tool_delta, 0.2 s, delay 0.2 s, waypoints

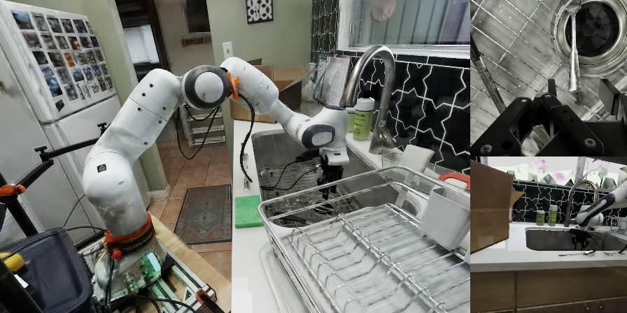R 308 568 752, 0 100 -1, 78 0 62, 50. Camera 683, -5 44 90, 99 11 0

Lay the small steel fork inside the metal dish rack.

R500504504499500501501
